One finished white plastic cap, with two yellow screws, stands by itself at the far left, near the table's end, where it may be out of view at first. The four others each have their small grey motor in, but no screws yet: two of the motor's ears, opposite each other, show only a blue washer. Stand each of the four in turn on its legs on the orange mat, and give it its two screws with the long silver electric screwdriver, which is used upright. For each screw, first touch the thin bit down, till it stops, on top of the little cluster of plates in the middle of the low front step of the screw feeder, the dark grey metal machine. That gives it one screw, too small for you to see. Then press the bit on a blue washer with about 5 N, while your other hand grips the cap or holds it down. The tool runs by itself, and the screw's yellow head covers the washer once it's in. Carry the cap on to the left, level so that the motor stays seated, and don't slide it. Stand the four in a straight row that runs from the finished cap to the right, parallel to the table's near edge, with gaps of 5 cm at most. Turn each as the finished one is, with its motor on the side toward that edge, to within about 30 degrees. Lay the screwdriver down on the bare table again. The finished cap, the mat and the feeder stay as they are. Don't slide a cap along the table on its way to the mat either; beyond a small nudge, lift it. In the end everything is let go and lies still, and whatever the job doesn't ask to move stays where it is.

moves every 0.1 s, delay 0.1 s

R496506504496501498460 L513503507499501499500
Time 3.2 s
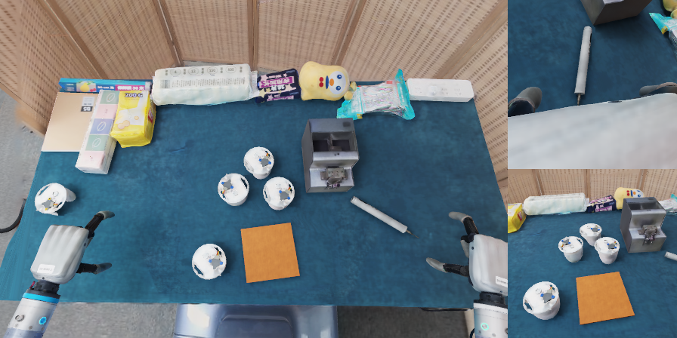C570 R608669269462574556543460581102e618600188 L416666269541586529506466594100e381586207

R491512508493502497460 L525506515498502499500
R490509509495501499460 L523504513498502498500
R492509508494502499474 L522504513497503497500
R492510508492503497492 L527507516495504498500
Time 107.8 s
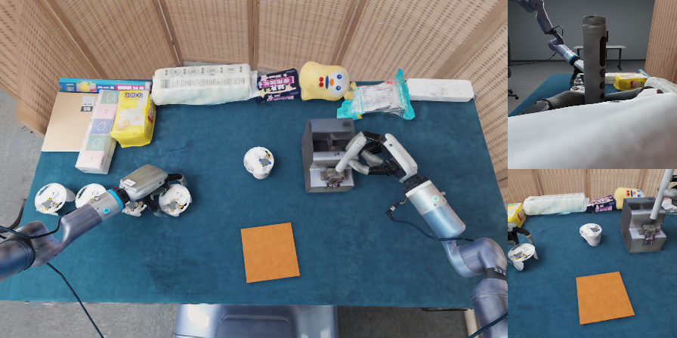C570 R555652313400495502502501600019e598627210 L444693299556577470547500589085e401598245

hold
R500496500 L500500500500501500520
R500492500 L500500500500501500520
R500489499 L500500501501500500511
R499487499
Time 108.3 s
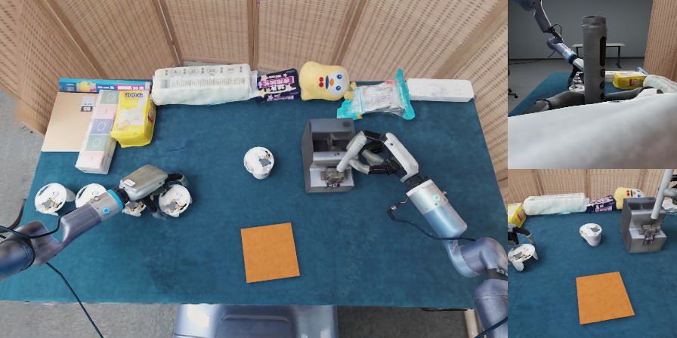C570 R555651314400497503503502600019e599626209 L444693299556577470547500588094e401597245

R498490499 L500492500
R499494499 L500484500
R499495498 L510479508500494501500
R498495498 L521478514500489501500
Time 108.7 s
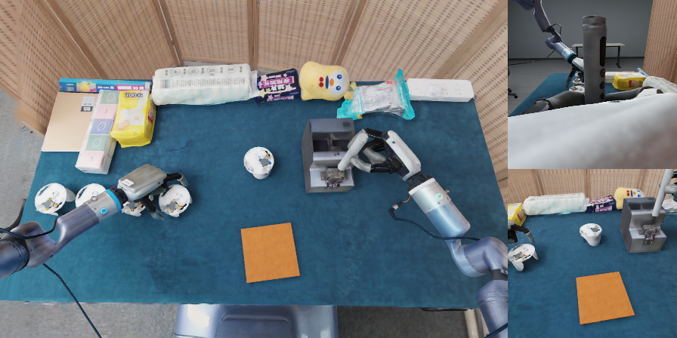C570 R555649314400497503503502600019e600625208 L445689299556577471546500589094e400594245

R498495499 L516485509500493499500
R498495499 L517494511500493499500
R499496499 L524500515500490500500
R499498500 L531498515499489498500
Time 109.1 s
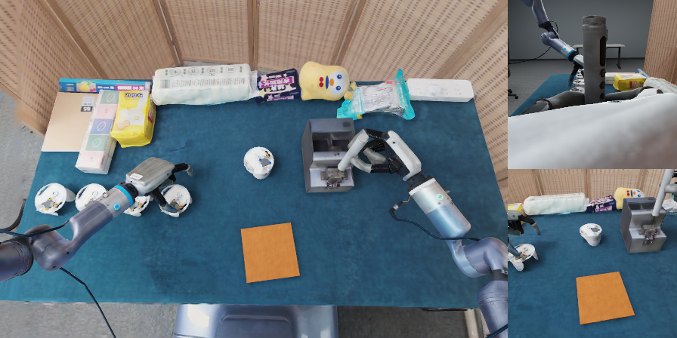C570 R555649313400496503502502600019e600625208 L455684305559578480533499594094e400589246

L531499515498489498500
L533500516499488498500
L532500514499489498500
L531500515499489497500
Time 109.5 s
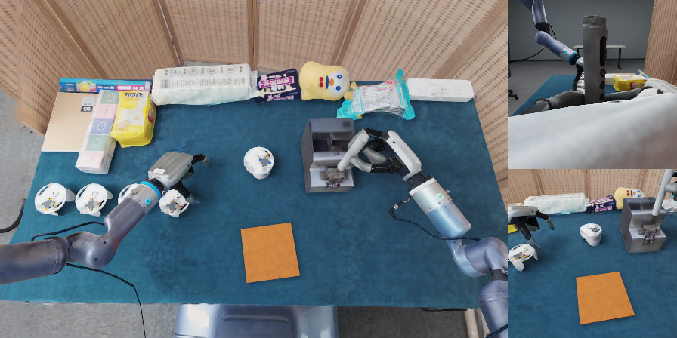C570 R555648313400496502502502600019e600625208 L467685310562578488518500598094e406592251

L531500517500488498500
L531500515500489499500
L531500515500490499500
L531500516500489499500
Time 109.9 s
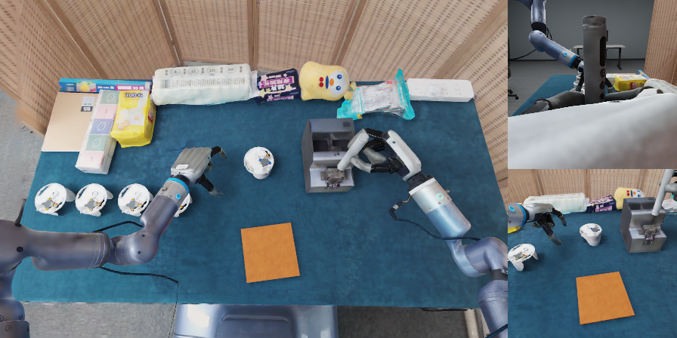C570 R555648313400496502502502600019e600625208 L480685317563577498503500600094e419596257

L529500515500489500500
L528500514500490500500
L526500514500491499500
L523500511500492499500
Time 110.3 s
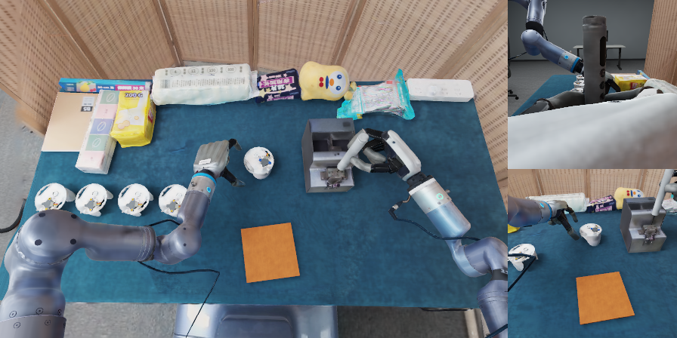C570 R555649313400496502502502600019e600625208 L492685322563577507488500599094e432600261

L517500509500494500500
L511500506500496500500
L508500505500497500500
L508500505500497500500
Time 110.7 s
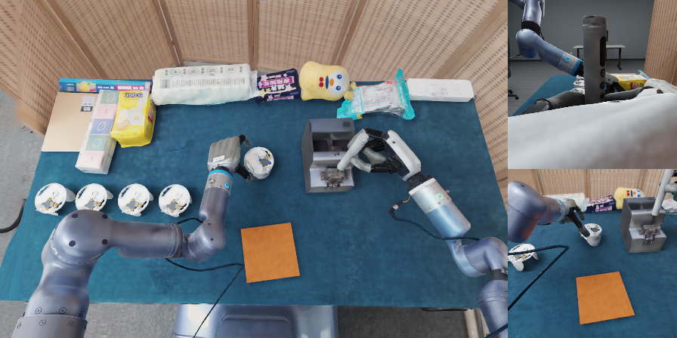C570 R555649313400496502502502600019e600625208 L497685325563577511481501598094e441603261

L509500505
L507500504501498500500
L506500503
L506500503500498501500
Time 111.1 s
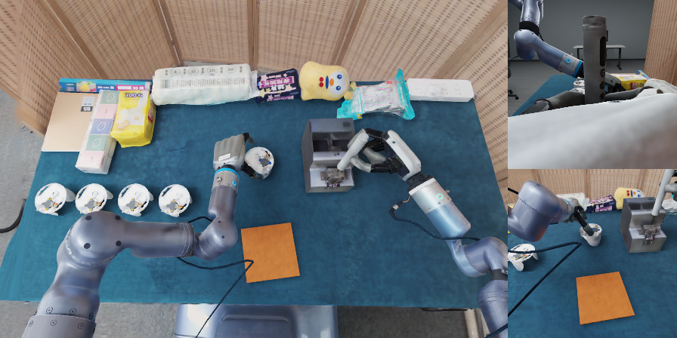C570 R555649313400496502502502600019e600625208 L500685326563577514479500598094e445604261

L506500504
L506500503500498500500
L503500502
L502500501
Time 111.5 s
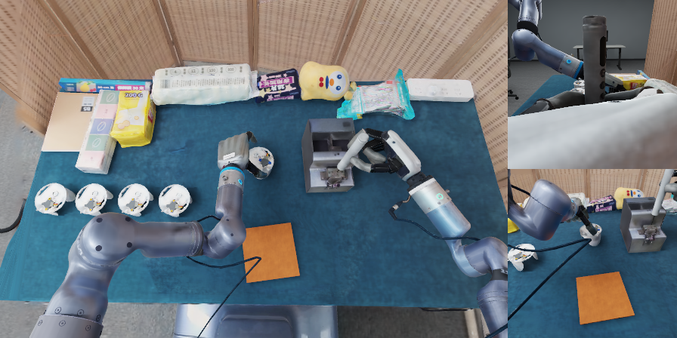C570 R555649313400496502502502600019e600625208 L502685327562577515477500597094e447604260

hold
hold
hold
L500505500
L500510500
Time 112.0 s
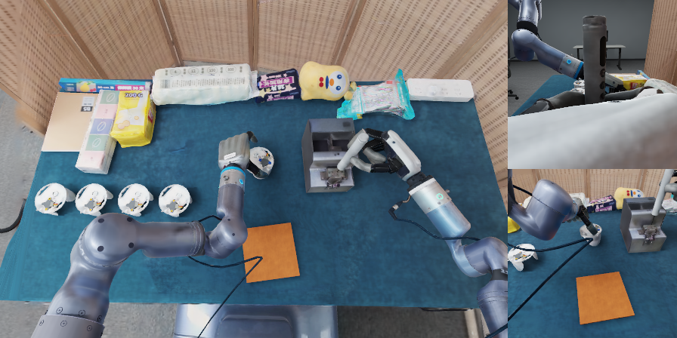C570 R555648313400496502502502600019e600625208 L502686328562577515476500597094e448605260

L501512499
L499510500
L499508500
L499507500
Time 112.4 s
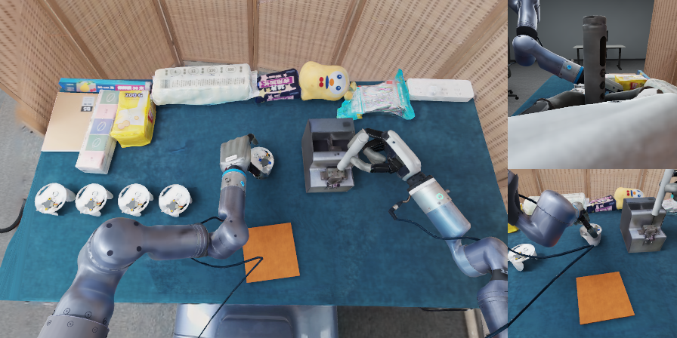C570 R555648313400496502502502600019e600625208 L503690328562577515476500597094e449608259

L499507499
L499507500
L499507500
L499505500
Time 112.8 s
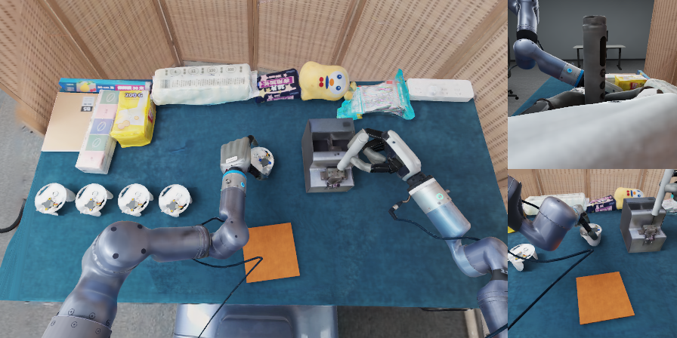C570 R555648313400496502502502600019e600625208 L503692327562577515476500597094e450609258

L498503499
L498501500
hold
hold
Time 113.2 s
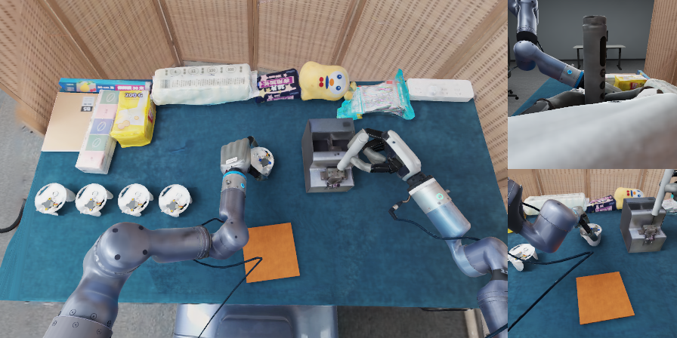C570 R555648313400496502502502600019e600625208 L503693327562577515476500597094e450610258

hold
L499501500500500500463
L500500500500500500463
L500501500500500500480
L500500500500500500480
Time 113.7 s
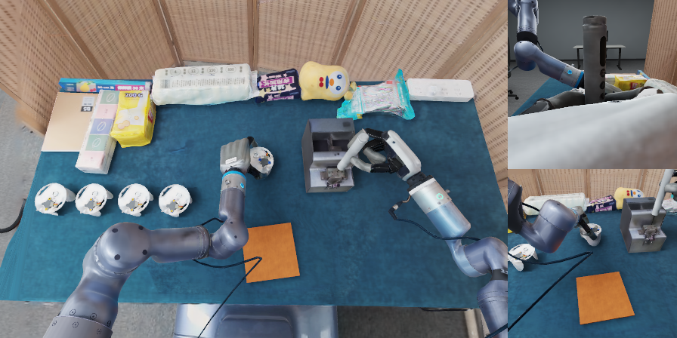C570 R555648313400496502502502600019e600625208 L502693327562577515476500597085e449609258

L500500500500500500480
R495497494 L500495499500502500490
R491495489500498500490 L500489499500504500490
R485498481499495500490 L501485492500508500490
R482501476499494499490 L502484483501511500490
R479502472500494499490 L502489475501514500490
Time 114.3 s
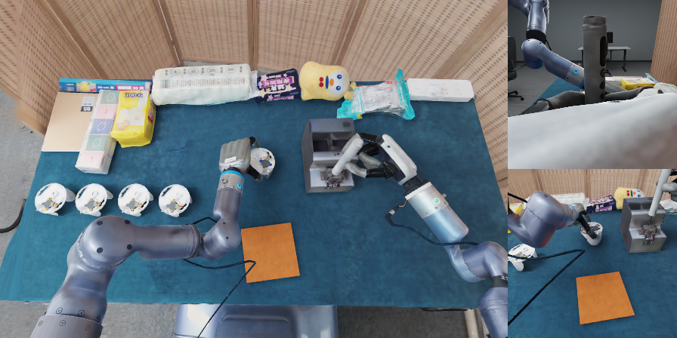C570 R548647307400496496496502600019e602625204 L504688323564577508487501599085e444605260

R479501472500494499490 L502493472501515500490
R485502481500496500490 L501497479500511501490
R485501481500496500490 L503498478500511501490
R481501475499495499490 L504498473500514500490
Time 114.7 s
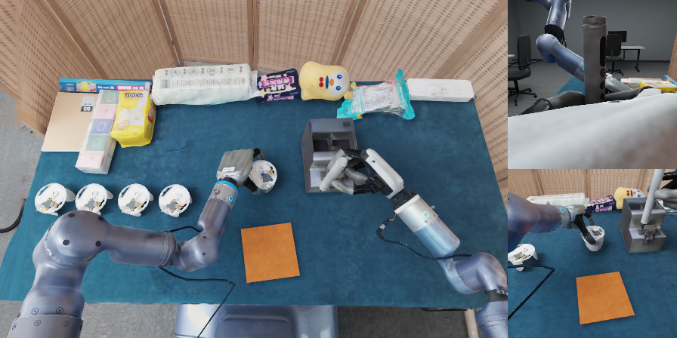C570 R541647298401496490490501599019e603626199 L504686312564577496506500600085e436602261

R483501479500495499490 L502500478500511500490
R485502481500495500490 L502499479501511500490
R481502476500495500490 L504498472501514500490
R483501479500495500490 L503500478500511500490
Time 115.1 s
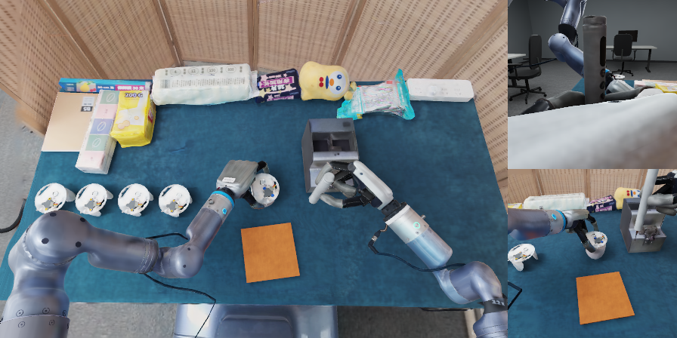C570 R532647289402496482482501598019e603626195 L506686301562577484525500597085e430600260

R484501480499495500490 L503500478500511500490
R480501475499495499490 L503499472500515500490
R484501479500496499490 L503500477500512500490
R486501481500496500490 L502500479501511501490
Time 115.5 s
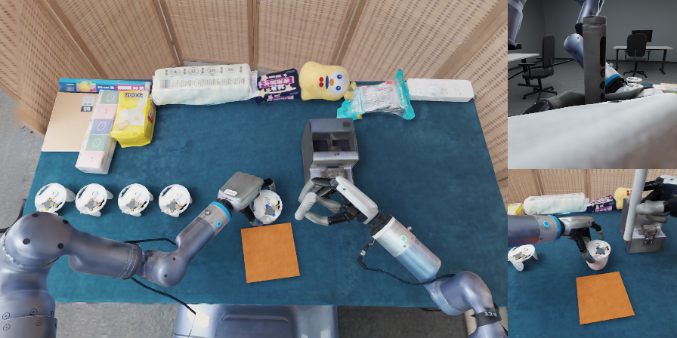C570 R525646280403496475475502597019e603626192 L506686291558577474541500591085e425599259

R481502476500494500490 L504499472500514500490
R483501479500495500490 L503500477500511500490
R484501480500496500490 L502500478500511500490
R480502476500495499490 L504500472500514500490
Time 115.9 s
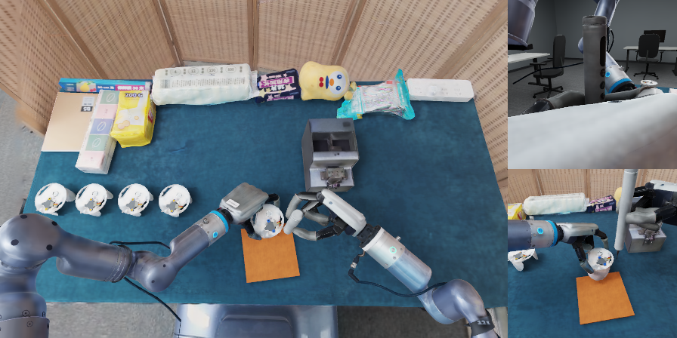C570 R518646273405496469469502595019e603627190 L508686281554576464556500583085e422598258

R483501480500495500490 L502501478501511501490
R489506486500496500490 L502502481500510500490
R491510488500497499490 L503503480500510500490
R491510489499497500490 L502505481501510501490
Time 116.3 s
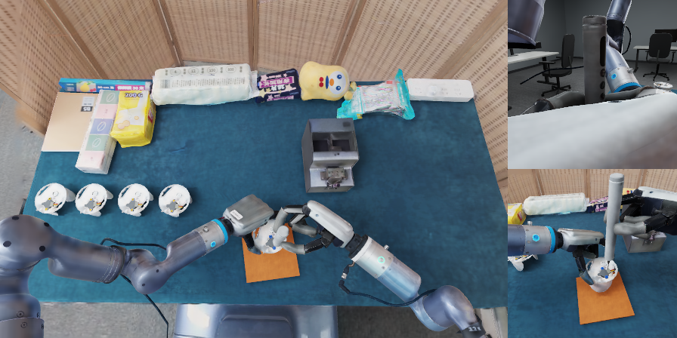C570 R512648266407496463463502593019e602628189 L509687271546577456569500572085e420597258

R495506493 L502502488500506500490
R498508496 L501505492500505500490
R499510498500499500490 L501507493500505500490
R499510499 L501507493501505500490
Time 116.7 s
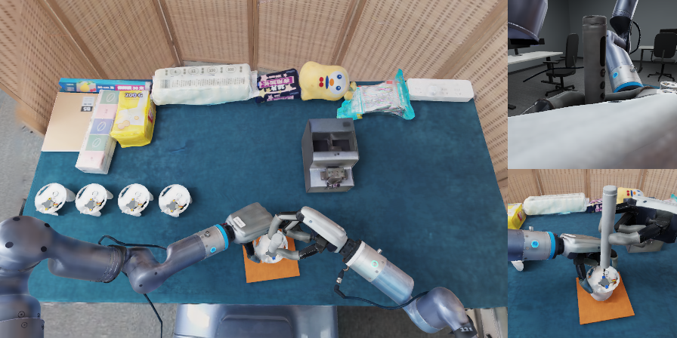C570 R511652264408496461461502592019e600629189 L509689267542577452575500566085e420598258

R499507499500498500490 L501505494501504500490
R499505498 L500505497
R499504499 L500505499500502500490
R499503499 L501506500
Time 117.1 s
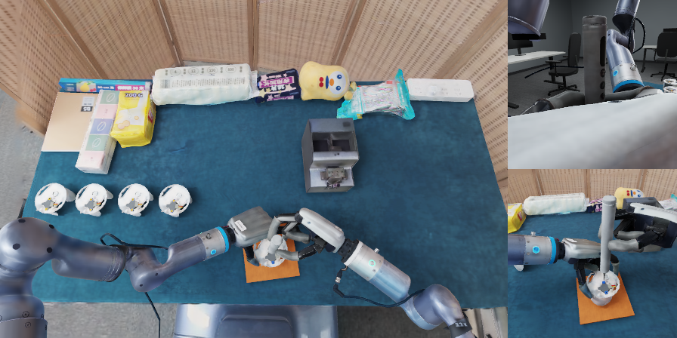C570 R510654264409495460460502591019e599630190 L509691265541577451577500563085e421600257

R500502500 L501504500
R500503500
R500505500
R499503499
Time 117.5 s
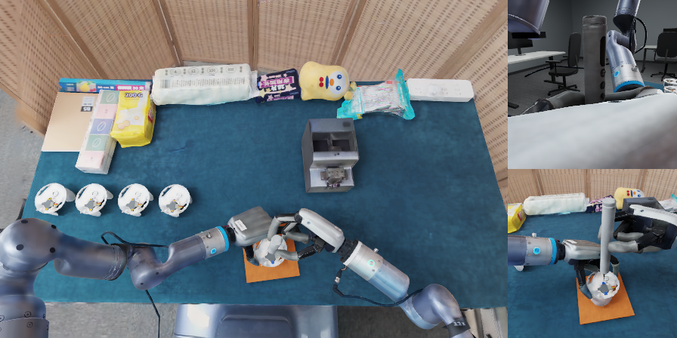C570 R510655264409495460460502591019e599631190 L509692266540577451578500563085e421600257

hold
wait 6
R501502501
R502504502
R501504502
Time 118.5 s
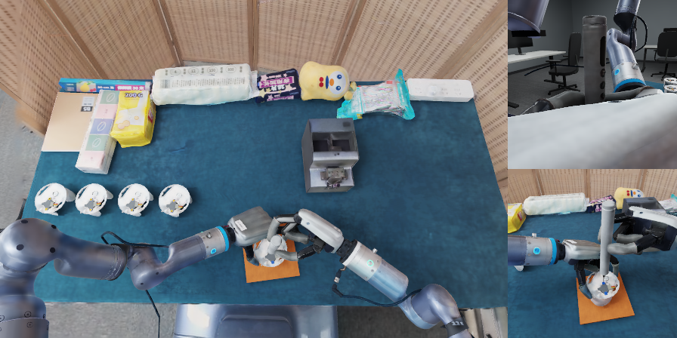C570 R510656264409496460460502591019e598631190 L509692266540577451578500563084e421600257

R500502501
R500502500
R500503501
R500503501
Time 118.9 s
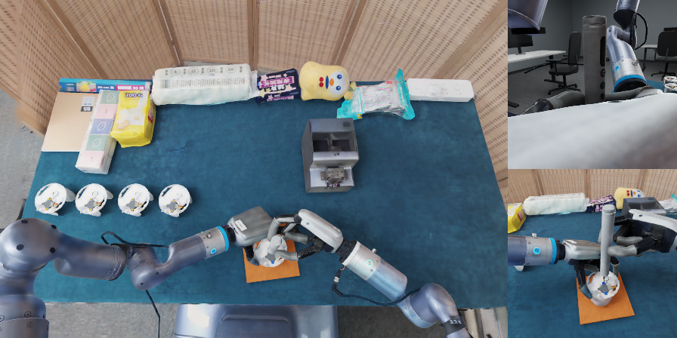C570 R510657264409496460460502591019e598632190 L509692266540577451578500563084e421600257

R500503501
R501503501
R502503501
R502504501
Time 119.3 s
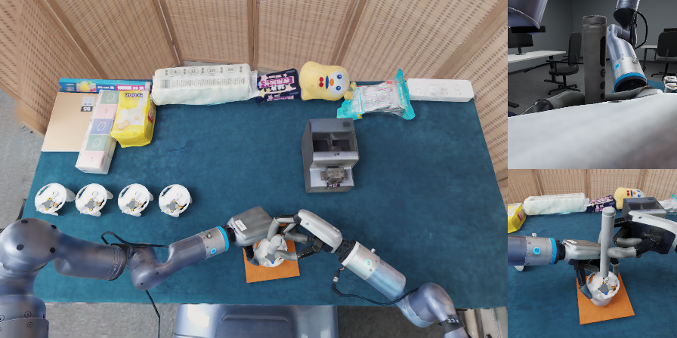C570 R510658264409495459459502591019e597632190 L509692266540577451578500563084e421600257

R502505501
R502506501
R503507501
R500500500500500500490
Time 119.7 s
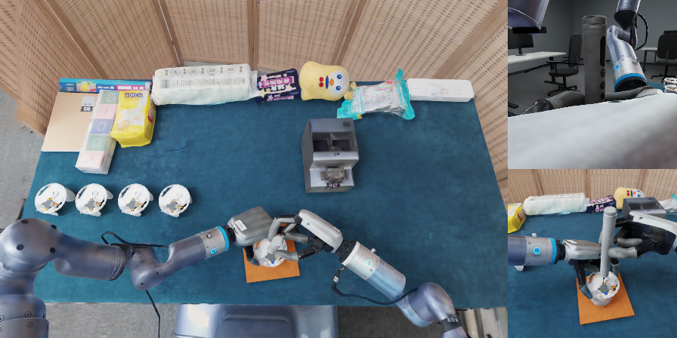C570 R511658264409494459459501591019e597632190 L509692266540577451578500563084e421600257

hold
hold
hold
hold
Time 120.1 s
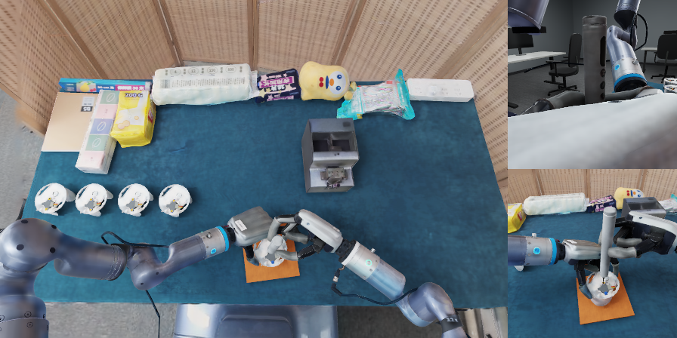C570 R511658264409494459459501591019e597632190 L509692266540577451578500563084e421600257

R503492501500501500490 L501501499500501500520
R506484503500503500490 L501500499500501500520
R516483511500505500490 L500499499500500500511
R525487519500506500490 L501496500500500500505
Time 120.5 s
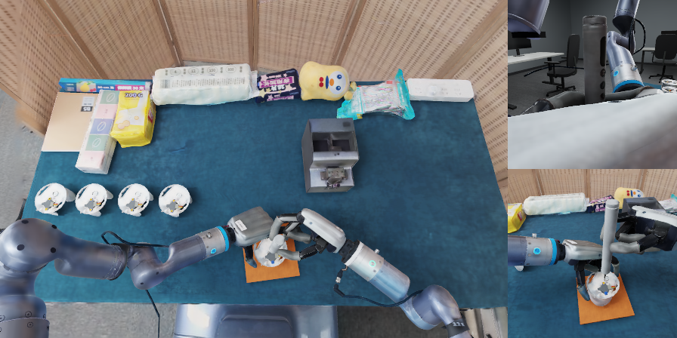C570 R513653266408494462462501593019e599631189 L509692265540577450578500563094e421600257

R522491517500505499490 L500496501
R520494518500505500490 L500493502500495500500
R522494524501506500490 L500491501500490500500
R522494526500506500490 L501490501499488499500
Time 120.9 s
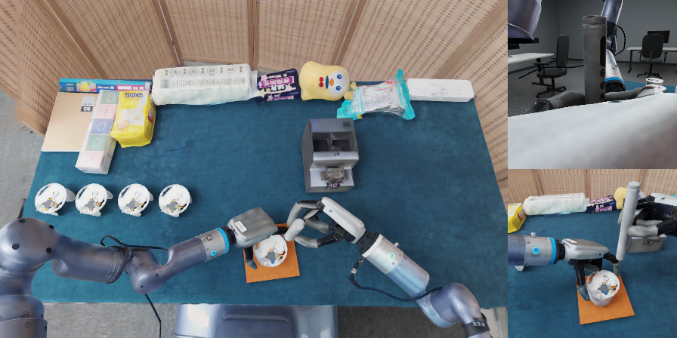C570 R522651272405495469469502595019e601628189 L509690265541578452575500566094e420600257

R520494526500506500490 L501494501499488499500
R520495528501506500490 L501497501499488499500
R520495527500506500490 L501499500499489499500
R519494527500506500490 L501498501500489499500
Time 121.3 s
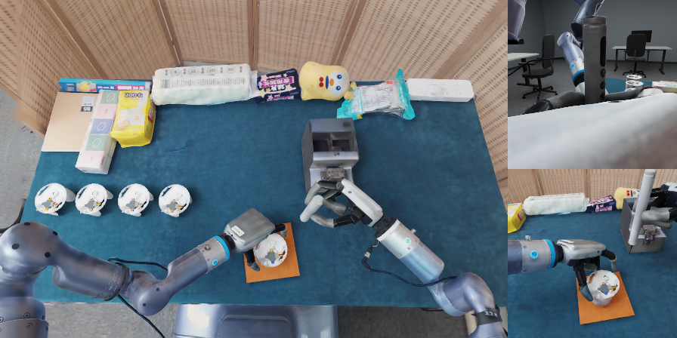C570 R532649284402495479478502598019e602627193 L509688265549577460562500578094e420603256

R520495529501506500490 L501498500500488499500
R519495528500506500490 L500498500500488499500
R518495528500506500490 L500499501499488499500
R520495529501506500490 L501499501499488499500
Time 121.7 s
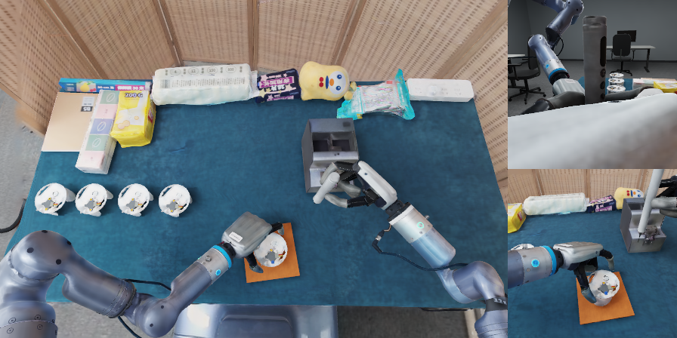C570 R540648295401496487487502599019e603626198 L509688265556577469548500588094e422610253

R519496528501506500490 L501498501500489499500
R517497527500506500490 L501499500500489499500
R515499525500505500490 L500501501500489500500
R514500522500504500490 L501502500500490500500
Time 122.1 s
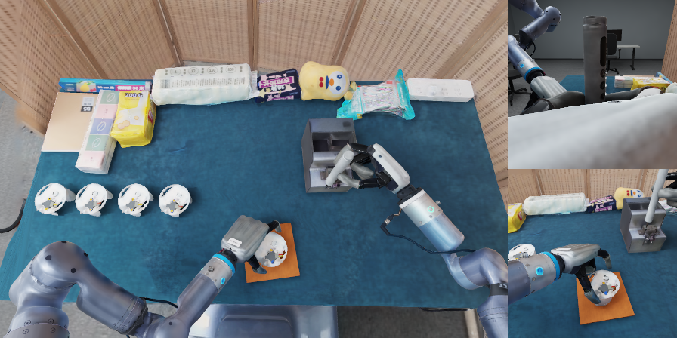C570 R548648306400497496496502600019e602625203 L509689265560577478534500594094e424617250

R509499516501503500490 L501501501500493499500
R506501511501503500490 L500503501500496499500
R506503509 L499505502
R506504508500502501490 L500505501
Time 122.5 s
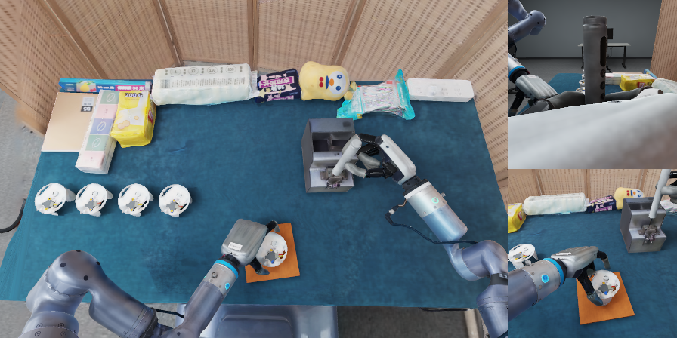C570 R552650311400498500500502600019e601625207 L509690265561577482528500596094e426622248

R504502507 L500505501
R502501505 L500504500
R502501504501501501490
R503502502
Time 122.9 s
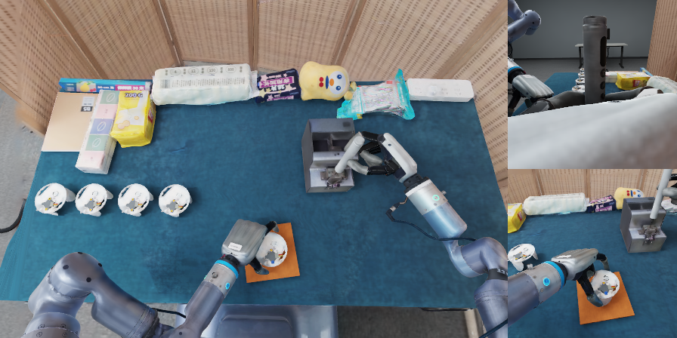C570 R554651313400497501501502600019e599626209 L509692266561577482528500596094e427622247

R503503501
R502502501
R501502501
R501502501
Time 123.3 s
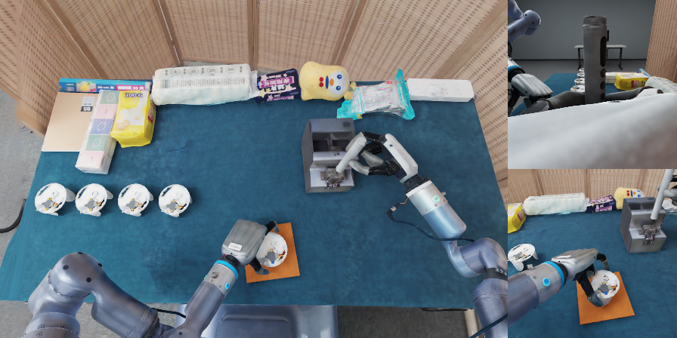C570 R555652313400496501501501600019e598626210 L509692266561577482528500596094e427622247

R500502501
R500502501
R501502501
R501502501
hold
